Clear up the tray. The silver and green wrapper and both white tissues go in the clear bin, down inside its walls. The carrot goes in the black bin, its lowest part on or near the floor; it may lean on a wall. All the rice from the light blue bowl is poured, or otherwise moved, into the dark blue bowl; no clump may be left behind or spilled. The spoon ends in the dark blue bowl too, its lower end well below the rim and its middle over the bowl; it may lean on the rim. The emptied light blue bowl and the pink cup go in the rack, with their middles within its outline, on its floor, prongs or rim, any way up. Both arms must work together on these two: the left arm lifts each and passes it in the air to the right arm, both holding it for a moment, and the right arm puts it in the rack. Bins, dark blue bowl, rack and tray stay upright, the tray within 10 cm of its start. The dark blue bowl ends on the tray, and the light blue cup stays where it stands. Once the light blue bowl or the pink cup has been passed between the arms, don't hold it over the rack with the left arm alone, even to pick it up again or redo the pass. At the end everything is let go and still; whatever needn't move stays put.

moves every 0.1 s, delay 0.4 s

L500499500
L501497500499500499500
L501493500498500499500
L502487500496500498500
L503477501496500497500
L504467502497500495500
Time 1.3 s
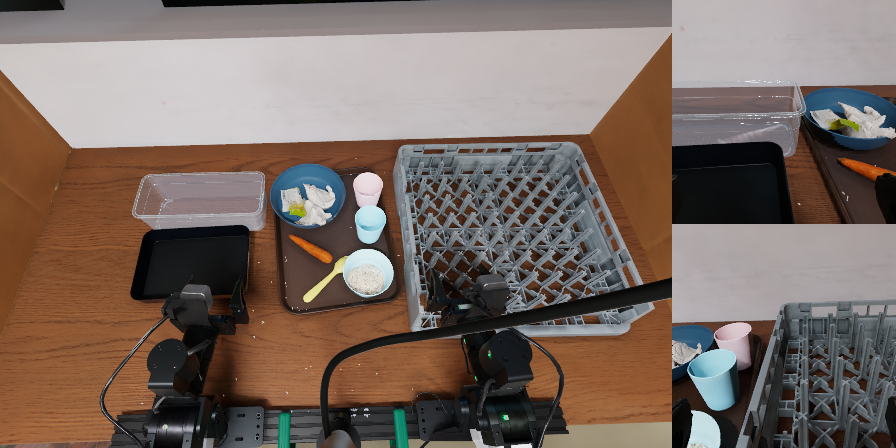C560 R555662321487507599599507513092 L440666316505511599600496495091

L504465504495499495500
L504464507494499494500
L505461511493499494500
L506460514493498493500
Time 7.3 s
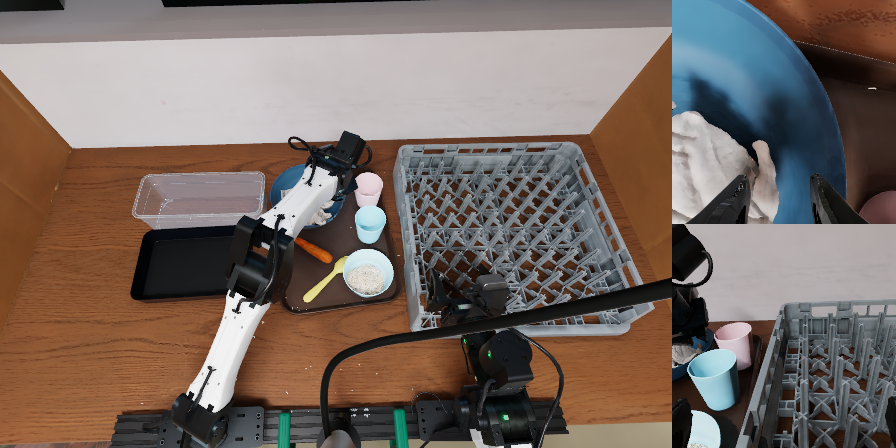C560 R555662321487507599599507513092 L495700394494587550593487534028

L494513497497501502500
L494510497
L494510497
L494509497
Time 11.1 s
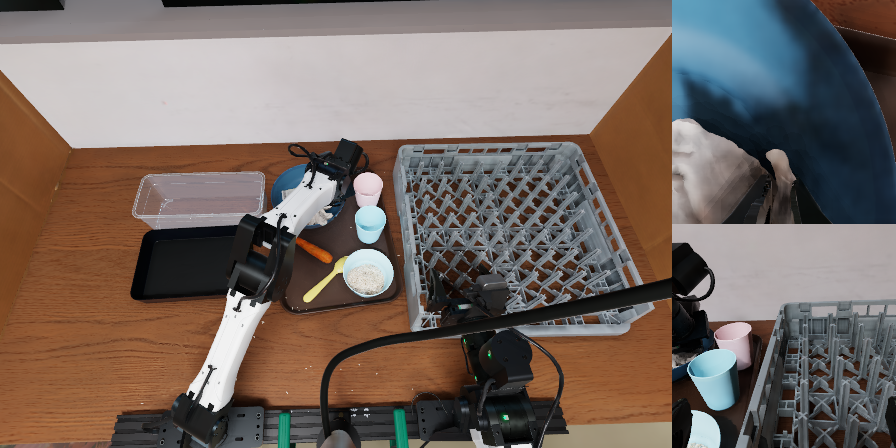C560 R555662321487507599599507513092 L494706394493588548594489533008

L501498501
L501498501
L501499501
L501498501
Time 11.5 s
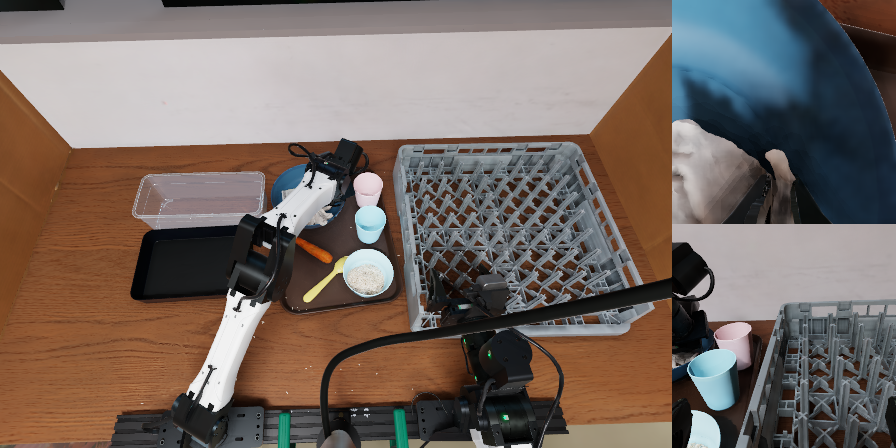C560 R555662321487507599599507513092 L493706393493588547594490534008

L501498501
L501499501
L501498501
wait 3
L500484501
L500470501
L501458502
L502451504502501499504
L502446504507501497500
L502447504511501496500
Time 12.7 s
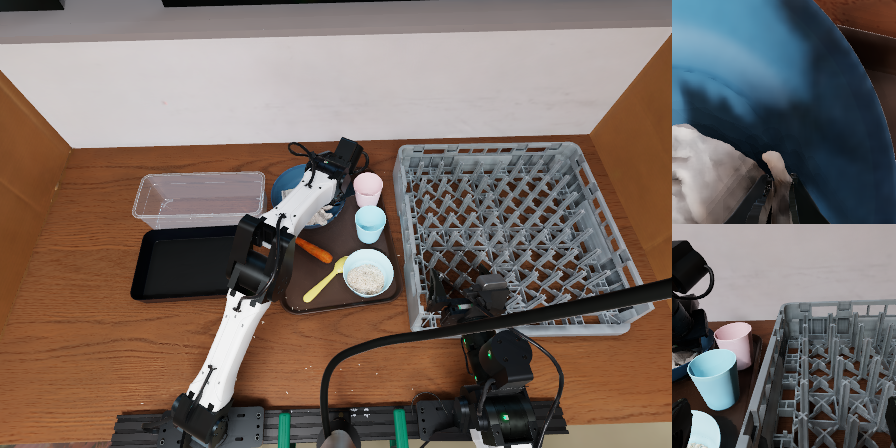C560 R555662321487507599599507513092 L493704393492588546594490534007

L491449500512502496500
L481445497512503496500
L467459494505503499500
L456476495498503502500
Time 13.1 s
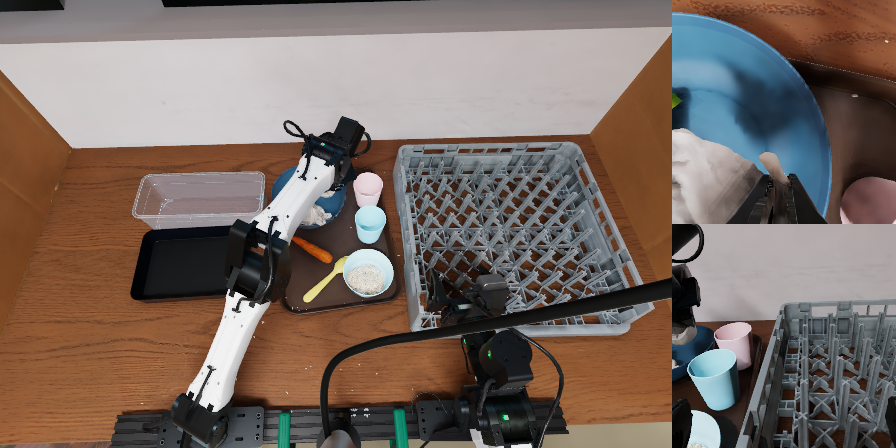C560 R555662321487507599599507513092 L494688394495586550593486533006

L453493495493503505500
L454505493490504506500
L457506492491505505500
L459501492493505504500
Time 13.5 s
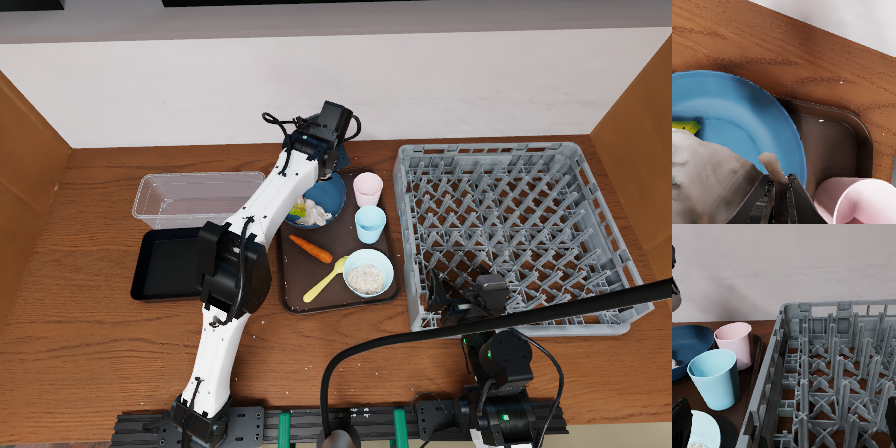C560 R555662321487507599599507513092 L489670394500579561593477530006

L457499491493505504500
L457499491493505504500
L457501492492505504500
L457503491492506504500
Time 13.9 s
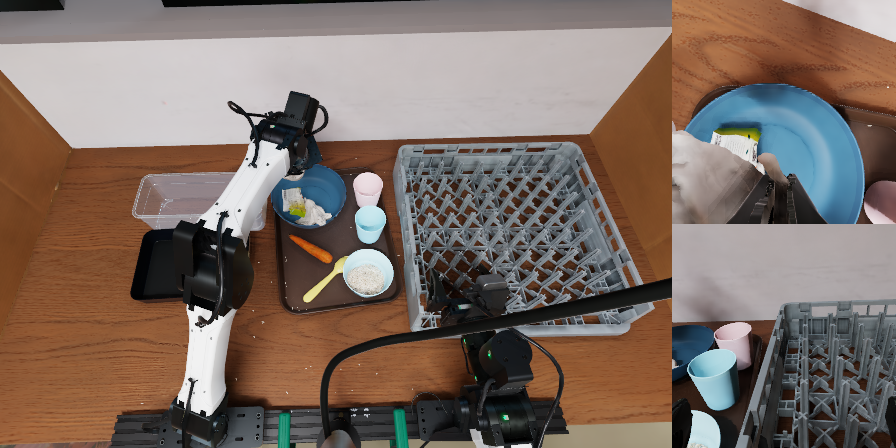C560 R555662321487507599599507513092 L473670393497584554593483531006

L458502493493506503500
L459500495494506503500
L459501495494506503500
L459501497495506503500
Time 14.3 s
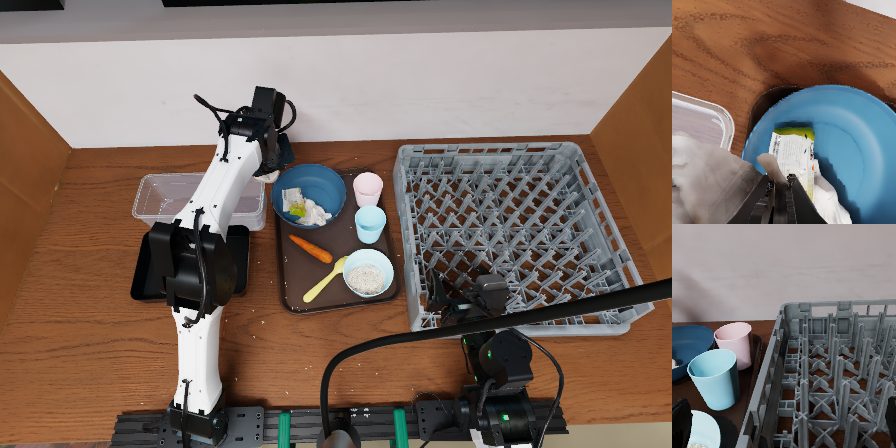C560 R555662321487507599599507513092 L459670390495588547594489531006

L460504498495506503500
L460510497496506502500
L460516498496506502500
L461522496495505502500
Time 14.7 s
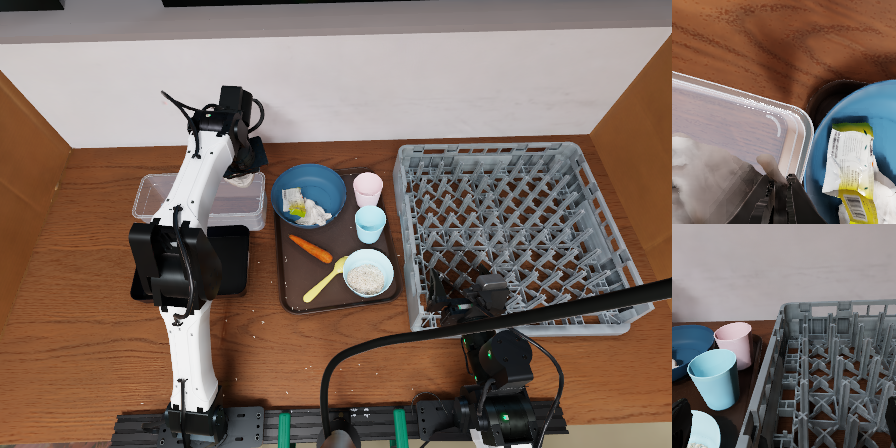C560 R555662321487507599599507513092 L444671388494592540595493530005

L461526494495505501500
L462530493494506501500
L463531492494506501500
L463530493494506501500
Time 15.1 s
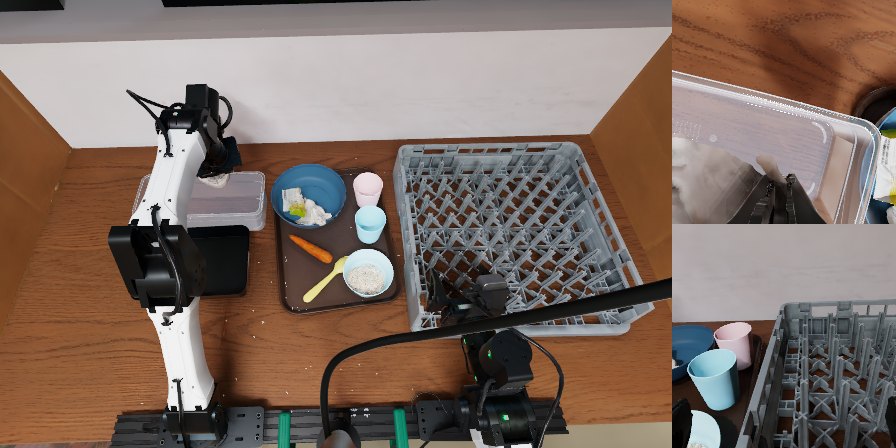C560 R555662321487507599599507513092 L430671387493592538596496528005

L463533493493506500500
L463537493493506500500
L463542494493505500500
L465542494493505500500
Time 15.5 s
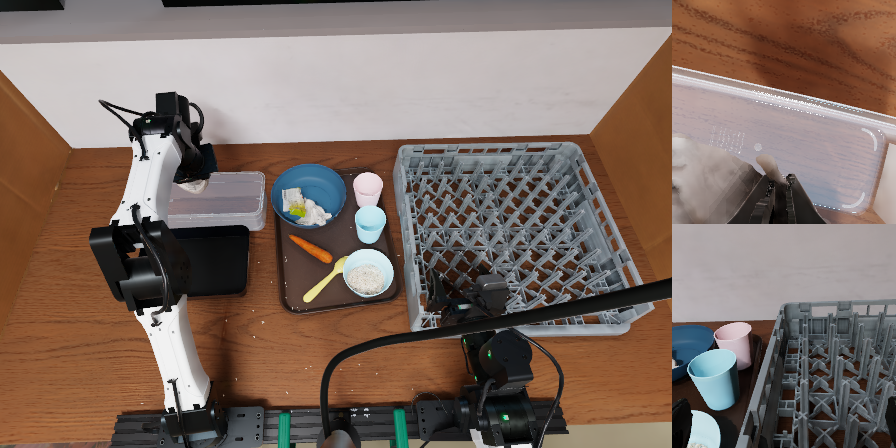C560 R555662321487507599599507513092 L416675385492593537596498527005

L469542493492505500500
L479538495493505499500
L488536498495505499500
L494532500497504499500
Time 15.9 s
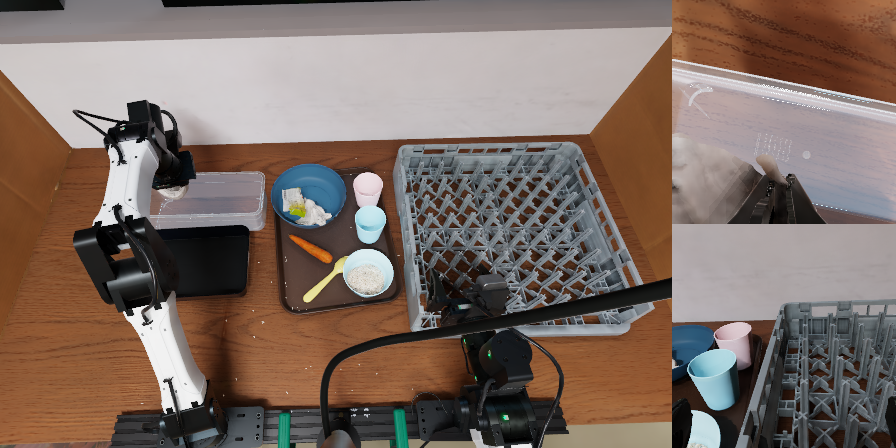C560 R555662321487507599599507513092 L403679384492593535597499525005

L497533499497503499500
L497538494495502498500
L497539492494502498500
L497537491494502498500
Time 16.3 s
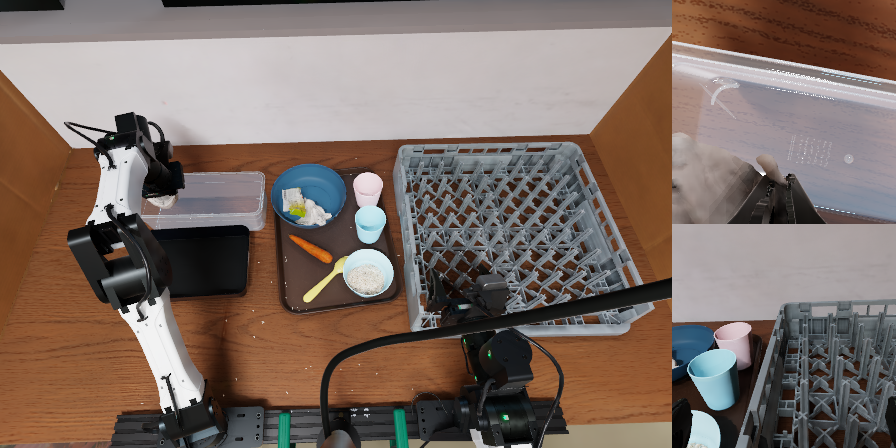C560 R555662321487507599599507513092 L396686383492594532597501523005

L498536491494502498500
L499535492494502498500
L499534492494501498500
L499534491494501497500
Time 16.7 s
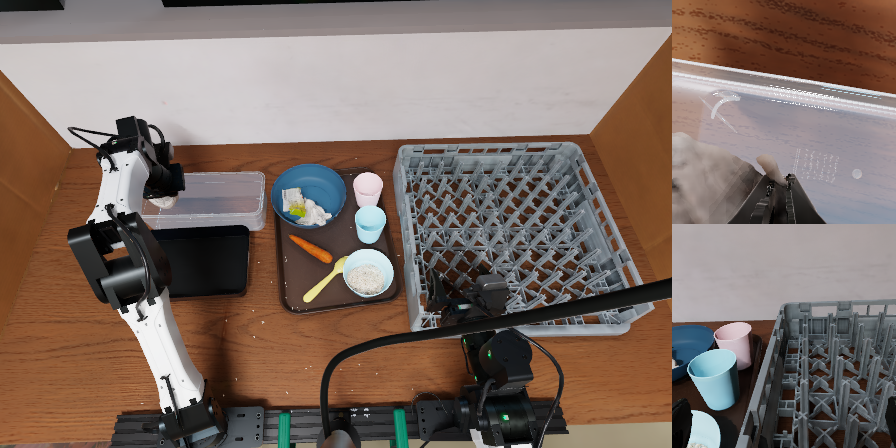C560 R555662321487507599599507513092 L394690384491594534598501522005

L499531491494501497500
L499529492494501498500
L500527492494501498500
L501526492494501498500
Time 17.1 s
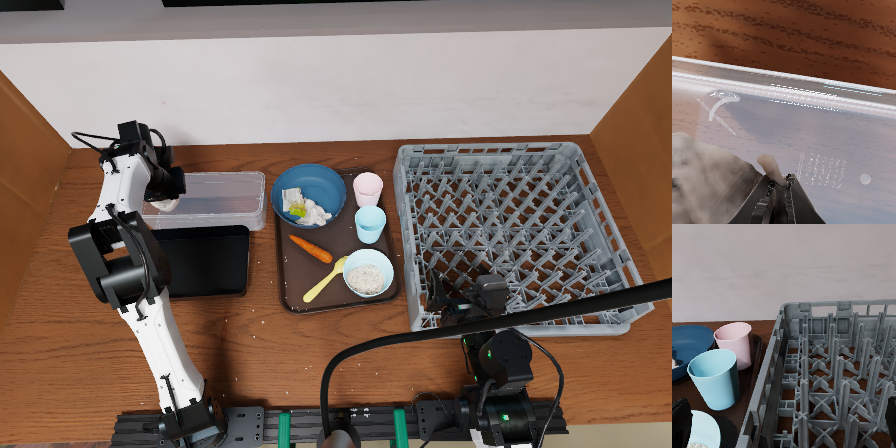C560 R555662321487507599599507513092 L394693384492594534598501521005

L501525493495501498500
L500525493495501498500
L500521493495501498500
L500513495497501499500
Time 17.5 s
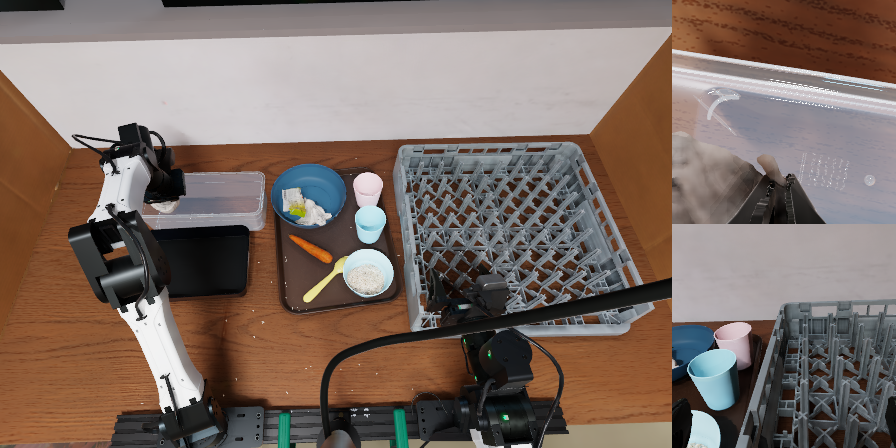C560 R555662321487507599599507513092 L394694383492594533598501521005

L500504498
hold
hold
hold
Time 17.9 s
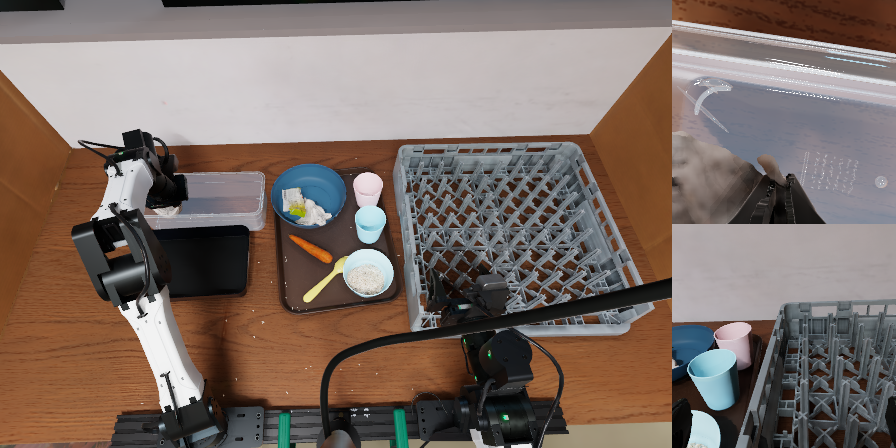C560 R555662321487507599599507513092 L394700382494595529598500521005

L500498500500500500504
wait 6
L500498501500500500528
L500498501501500500528
L499498502501500500516
L499498502
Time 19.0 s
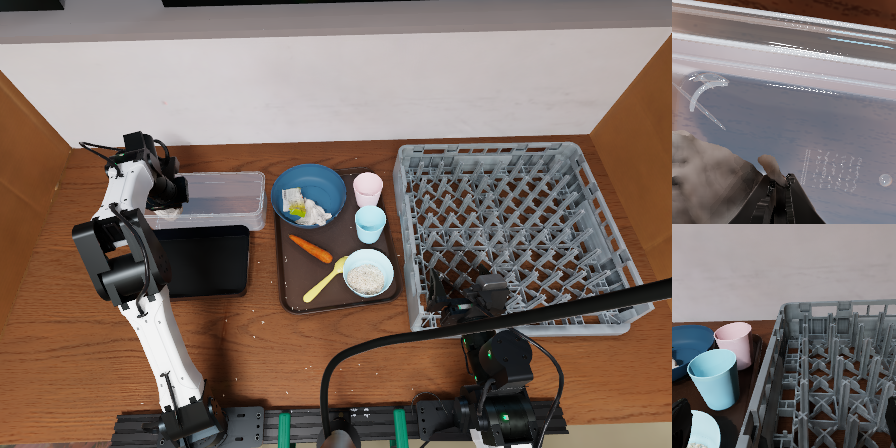C560 R555662321487507599599507513092 L394700381494596528598500520005

L499498502
L499498502
L500484502
L501470502
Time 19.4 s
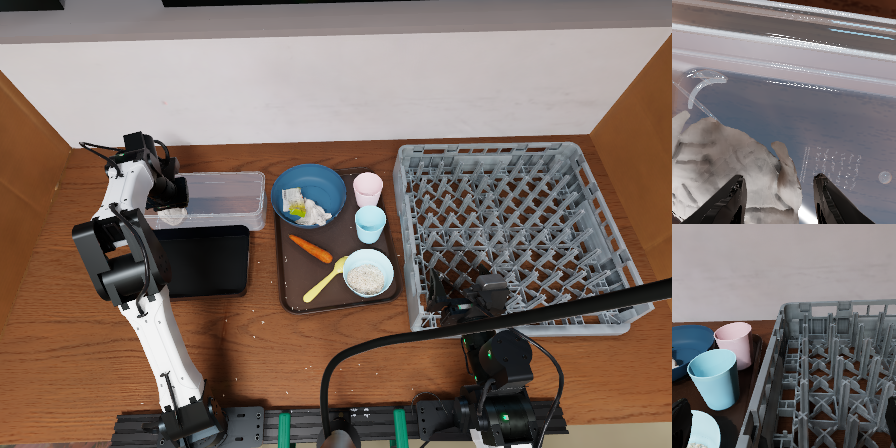C560 R555663321487507599599507513092 L394701381494596528598500520032

L508458504502499501500
L515453506504499501500
L527450507505497502500
L540443509507496502500
L549439510509495503500
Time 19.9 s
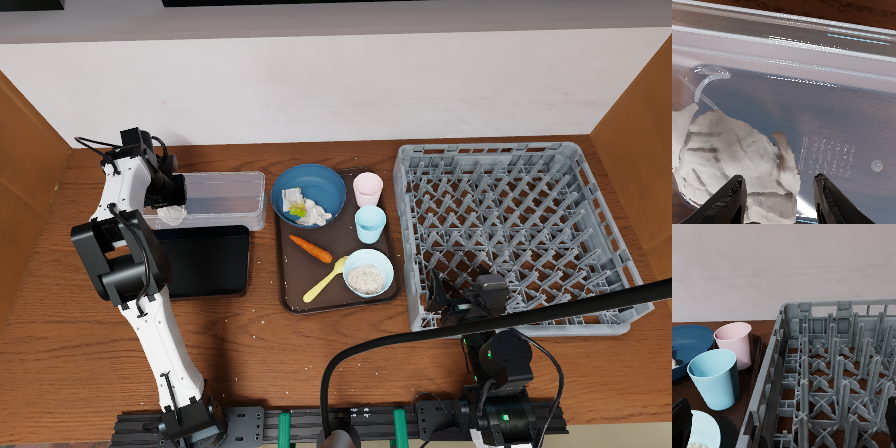C560 R555663321487507599599507513092 L394696380495596527598499520032

L551438510510494503500
L546449507509493503500
L542461506508492503500
L536470503507491502500
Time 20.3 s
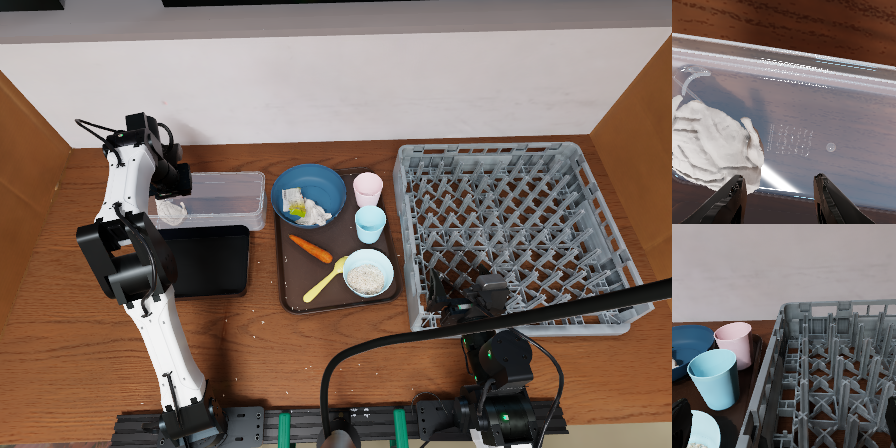C560 R555663321487507599599507513092 L403687382496596527598498520032

L536474503507491502500
L538475503507491502500
L537477503507491502500
L539483504508491502500
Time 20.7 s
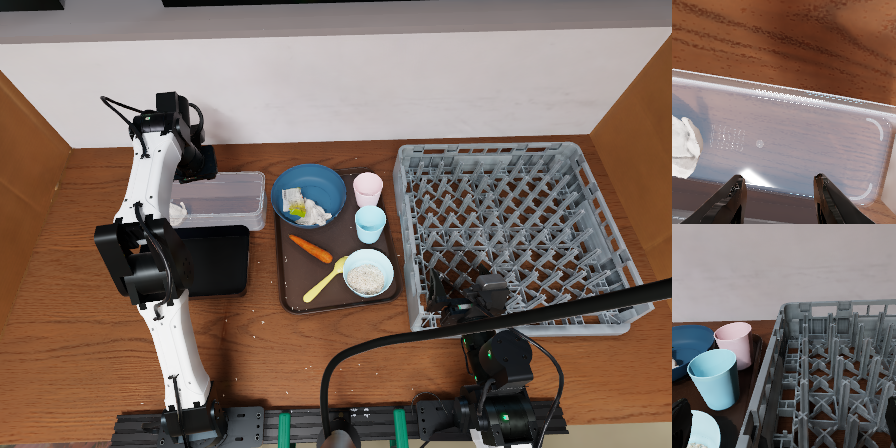C560 R555663321487507599599507513092 L419676386494594533598498522032

L538486505509491502500
L536489502508491502500
L535498499504491502500
L534503499503490502500
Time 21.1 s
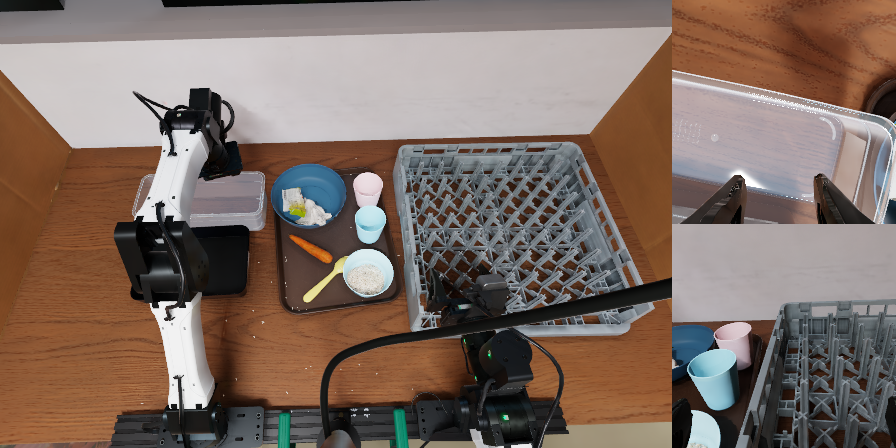C560 R555663321487507599599507513092 L433675388492593535597498526032

L531507501503491502500
L531517503502491503500
L529525505501491503500
L526528505500492503500
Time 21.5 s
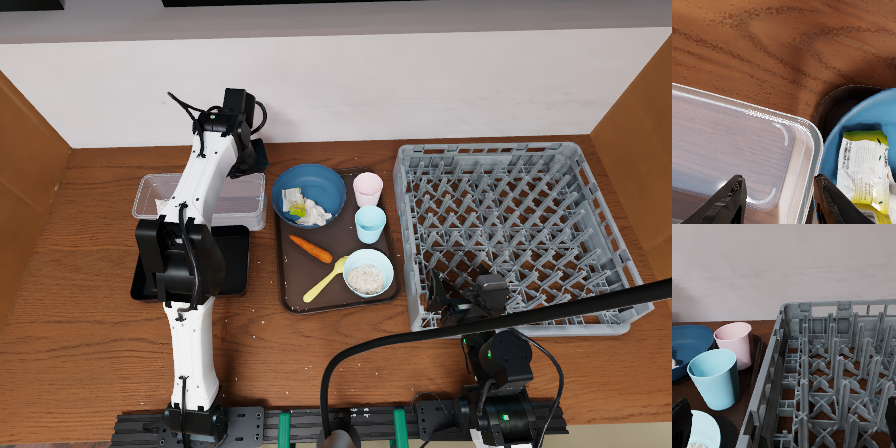C560 R555663321487507599599507513092 L446674390490591539595497530032

L517519504501493503500
L513513504502493503500
L512510505503494503500
L513511505502495503500
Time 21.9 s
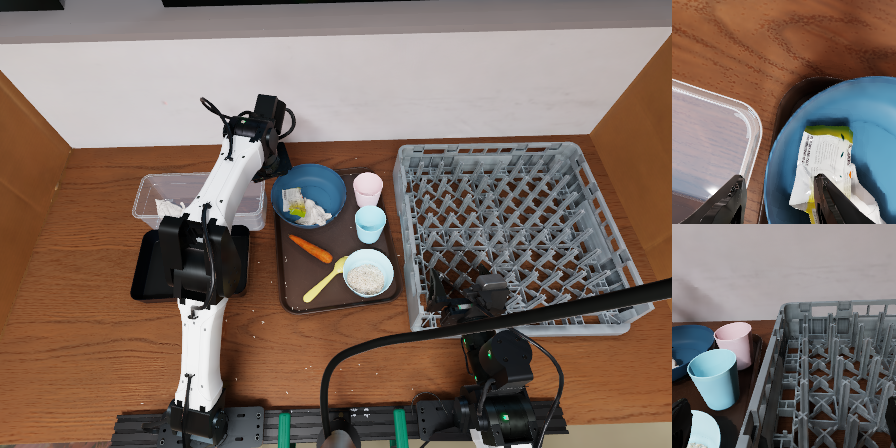C560 R555663321487507599599507513092 L457679390488591539594498534032

L513513503501495503500
L510512502501496503500
L507510500501496503500
L506508501501496503500
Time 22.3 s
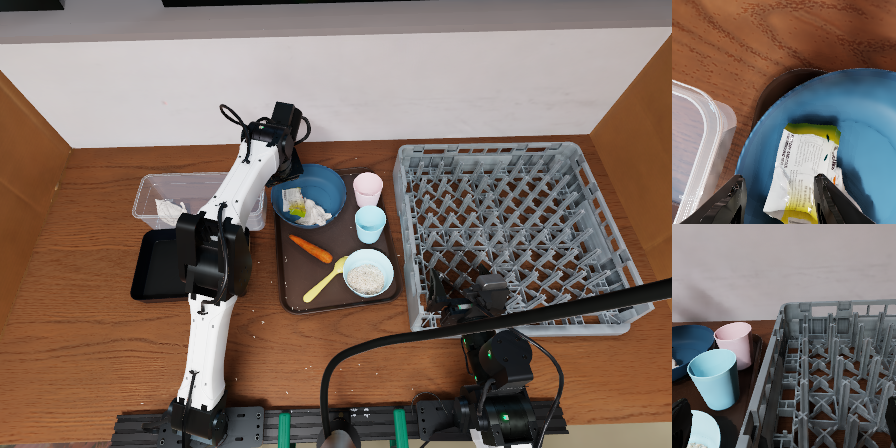C560 R555663321487507599599507513092 L462684391486591539593498538032

L507509501501496503500
L508510501501497503500
L507509500500497503500
L504506500501497502500
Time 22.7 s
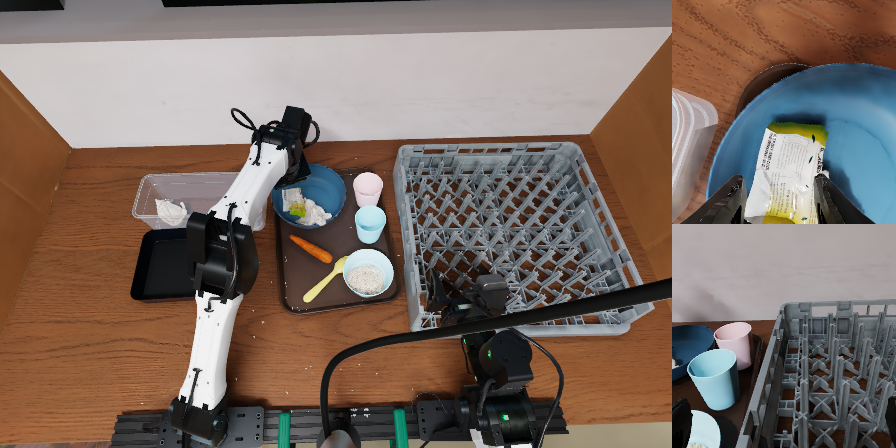C560 R555663321487507599599507513092 L465687392485591538592499539032

L502504500501497502500
L501504499501498503500
L501503499501498503500
L501504499500498503500
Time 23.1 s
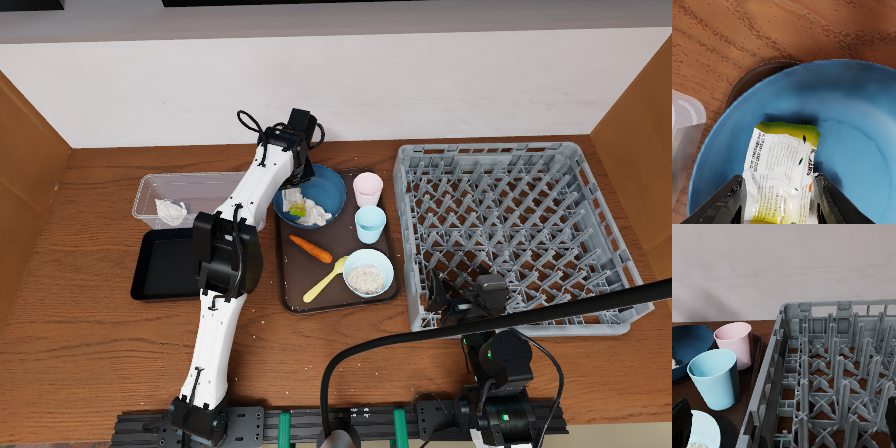C560 R555663321487507599599507513092 L467689393484591538591499540032

L501504498500498503500
L501504499
L500503499
L499503499
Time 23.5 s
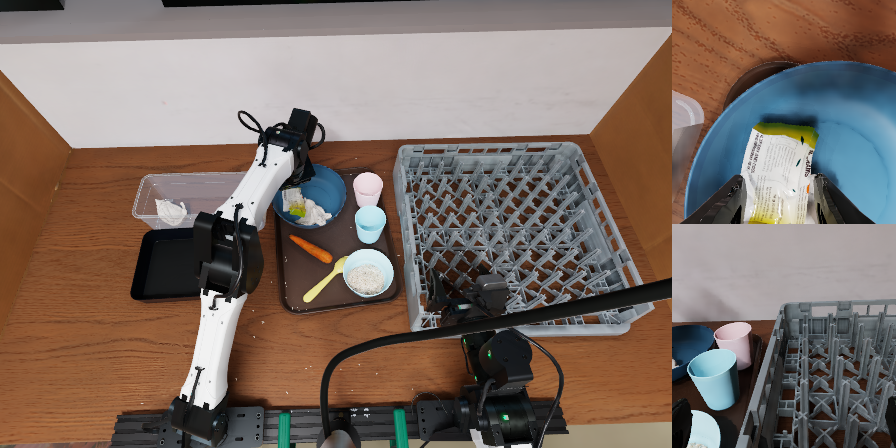C560 R555663321487507599599507513092 L467689393484591539591498541032

hold
hold
hold
hold
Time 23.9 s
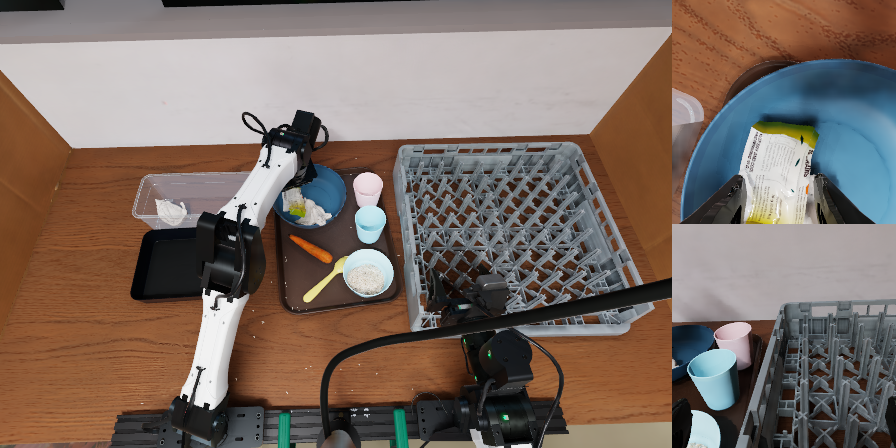C560 R555663321487507599599507513092 L468690393482590539591500542032

L499514503504504501531
L498524506508506502531
L495528499506508504515
L495505497504506504500
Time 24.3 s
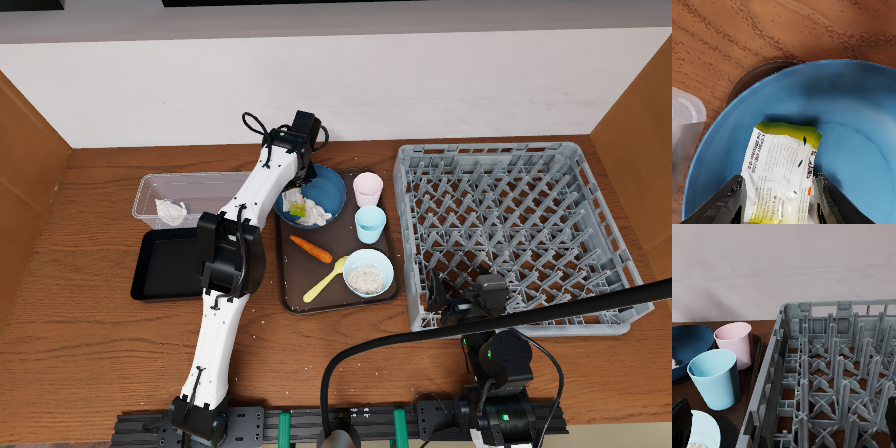C560 R555663321487507599599507513092 L468690392481590538590501543032

L497488502507506503500
L498483507510506502500
L498488504509506502500
L497492501506506502500
